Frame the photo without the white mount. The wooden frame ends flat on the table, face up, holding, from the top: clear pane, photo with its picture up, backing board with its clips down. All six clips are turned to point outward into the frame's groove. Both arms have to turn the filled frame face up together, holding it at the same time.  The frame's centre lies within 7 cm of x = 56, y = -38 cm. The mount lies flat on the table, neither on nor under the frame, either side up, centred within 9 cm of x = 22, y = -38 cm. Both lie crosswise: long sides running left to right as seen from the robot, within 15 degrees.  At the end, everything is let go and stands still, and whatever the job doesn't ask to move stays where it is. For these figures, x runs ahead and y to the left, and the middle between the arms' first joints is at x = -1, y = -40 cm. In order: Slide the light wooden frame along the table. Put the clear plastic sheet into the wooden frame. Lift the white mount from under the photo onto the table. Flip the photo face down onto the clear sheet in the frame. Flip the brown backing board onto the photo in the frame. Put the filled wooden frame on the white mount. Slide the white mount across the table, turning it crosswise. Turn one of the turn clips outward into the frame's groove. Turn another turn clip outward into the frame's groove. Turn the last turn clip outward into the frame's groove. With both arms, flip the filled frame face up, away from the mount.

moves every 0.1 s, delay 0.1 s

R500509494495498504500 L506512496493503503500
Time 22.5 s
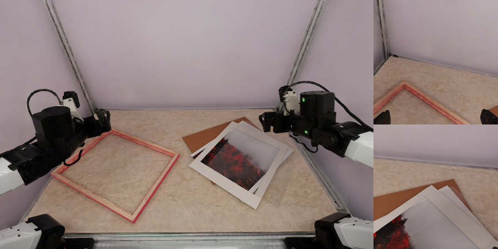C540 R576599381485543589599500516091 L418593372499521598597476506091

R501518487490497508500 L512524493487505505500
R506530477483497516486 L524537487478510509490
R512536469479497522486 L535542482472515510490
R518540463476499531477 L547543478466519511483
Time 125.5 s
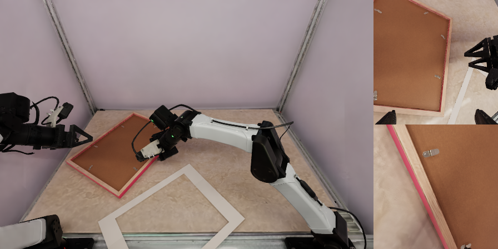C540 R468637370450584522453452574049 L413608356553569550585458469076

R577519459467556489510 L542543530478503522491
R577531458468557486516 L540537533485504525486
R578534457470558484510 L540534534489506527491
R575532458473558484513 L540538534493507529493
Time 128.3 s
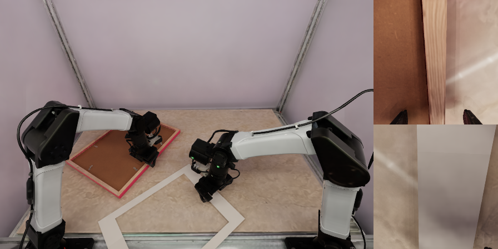C540 R520656336491600499576507564078 L453658373506600505587498450055

R517517497499503490500 L497502499
R510507499500502494500 L498502499
R508505499500501495500 L499502499
R507504499499501496500 L499502499
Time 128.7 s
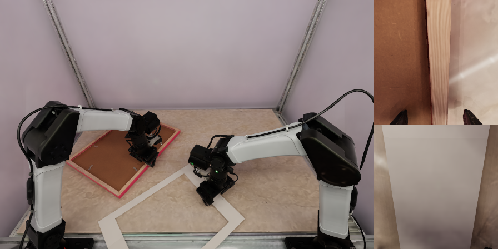C540 R522660336498600500578501562077 L453658373505600506587499450055

R506504498499500497500 L499502499
R505504498 L499502499
R504503498
R504503498
R504503498498500498460 L500502500500500501460
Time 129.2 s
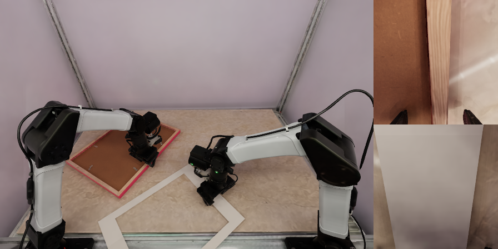C540 R523661336500600501578500562077 L453658373505600506587499450055

R504503498498500498460 L500501500500500501460
R504503498498500498471 L502501499499500499460
R503503499499500499488 L500501499499499499483
R503503499499500499488 L499501500499499499487
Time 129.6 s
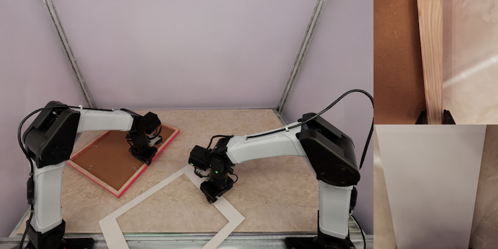C540 R523661336500600500579500562049 L453658373504600506586500450014

R503503499499500499488 L499501500499499499487
R503503499 L499501500499499499487
R503503499 L501502497499500500490
R503503499 L503503493
R503497499 L503496494498500499490
R503491499 L502489494497500496490
R506488500498502499490 L500481496496500494490
R508486500498504499490 L500474496495500492490
R514486503499509499490 L500467496494500490490
R518486504499514499490 L500461497493500488490
R524487507499521499490 L502463496494500489490
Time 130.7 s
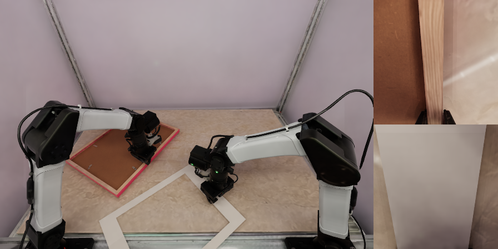C540 R524660335501600499581500559049 L452657374505600504586497450014

R529488511500526500490 L504467494495500490490
R528488512501528501490 L505472492496500492490
R525488512502529501490 L506474491497500492490
R520488512503530501490 L506474491497500492490
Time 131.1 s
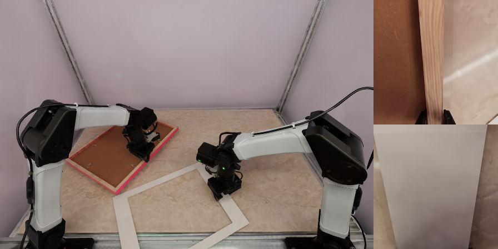C540 R531660337503600496591499542049 L451655374507600502587495450014

R517488513504530501490 L506474491497500492490
R514491513504529501490 L506475491497500493490
R512493513504527501490 L506480493498500494490
R509493512504522501490 L508488493499502496490
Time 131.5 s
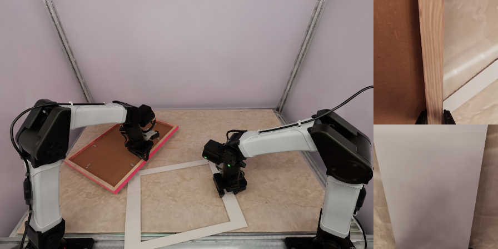C540 R536660339503600495598498517049 L452651373512599499586490450014

R507492511504517501490 L509496494501503498490
R506494509504512501490 L514500488502507499490
R505496508504508501490 L519502481502510500490
R504496507504506501522 L528503469502515500490
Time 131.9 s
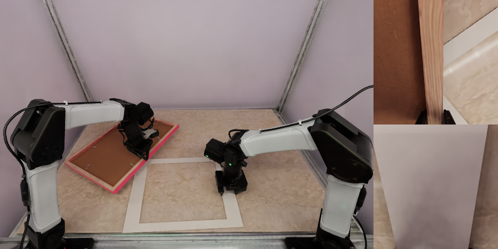C540 R536660340502600496600498503049 L453647370514599497585486449014

R504496507503504501522 L533505460503519500490
R503495507503503501519 L536507455503522500490
R498494507503501503500 L536508455504524500490
R500490505502491503500 L537508457504525500490
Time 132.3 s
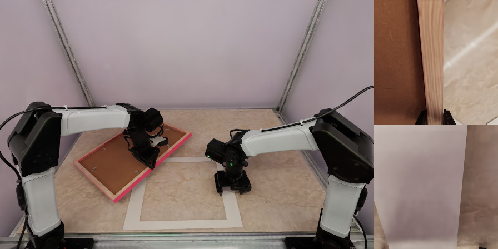C540 R538660340505600496600495500069 L462646357514599493576485437014

R502486504501480502500 L537509458505526500490
R503476503500463502493 L537509459505526499490
R504467502498451502493 L536508459505527499490
R501455509498438504487 L536509461505527498490
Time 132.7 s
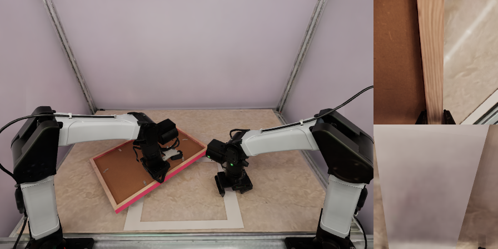C540 R540660339508600494598493518066 L473646342512599490561485422014

R495443518499430507492 L537508462505527498490
R491440529500426510487 L539508464505527497490
R485441539501423514492 L544508463505530496490
R481450550503423516487 L550508460504533495490
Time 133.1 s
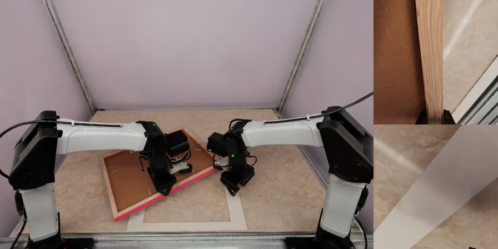C540 R541648343510599492565499576049 L480646328507599487544485411014

R488460548501423511491 L549510466505531495490
R486474554502423511487 L543511475505527495490
R482481560503424512491 L540512478506526495490
R489486555502424510492 L536517483507522495490
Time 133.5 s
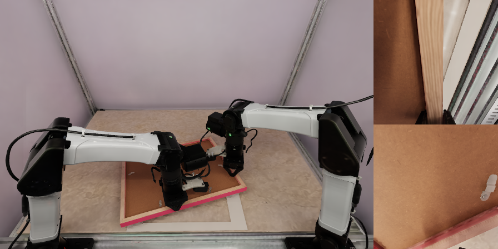C540 R539641354507600494513505599036 L489646317505599485525484405014

R492488551501423508500 L532522489509518495490
R493492549501425507500 L528527496510514495490
R493494548501427507500 L526529499511512495490
R494495544501436506500 L524531502512510495490
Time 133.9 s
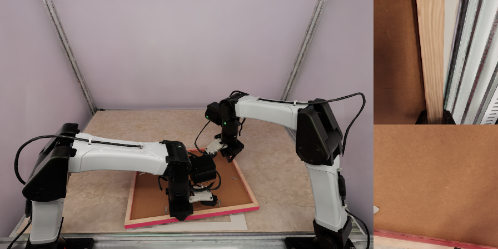C540 R538643369505600495449507586031 L493647311503599486513486402014

R494495539501445506500 L522533504513508495490
R494492531502461506500 L520534506513507495490
R494490524503474506500 L518535508513506495490
R495487516503485505500 L519530509511505495521
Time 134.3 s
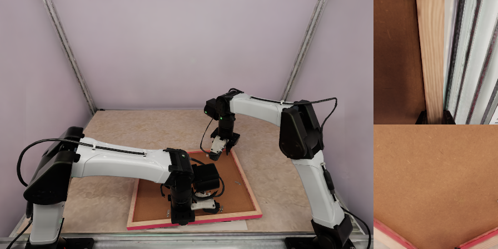C540 R537646380505600495414507551031 L494651310502600491509491401014

R496485511503491505500 L519526510510504494521
R496484509503495505500 L519523509509504495519
R497485508503496505500 L513523509508504497500
R497485508503497505500 L508523509508503499500
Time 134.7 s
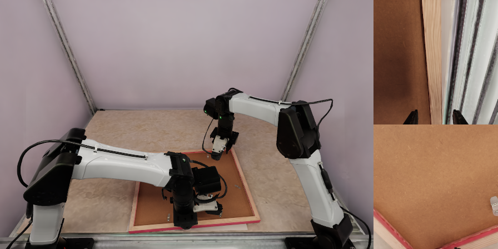C540 R536646381505600495412506546031 L496652310506600493507493401033

R497485508503498505500 L507523509508503500500
R497486507503499505500 L506521508506503500500
R497489505502499504500 L505515506504502500500
R497492501501499503500 L505497506499501498500
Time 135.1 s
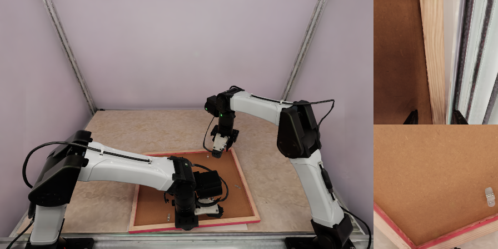C540 R537645383503600497411504545031 L497657311505600496505496400033

R496492500 L505480505495500497500
R497494499 L505474505493500497500
R498495499 L506470505492499497500
R499495499 L505474504493499497500
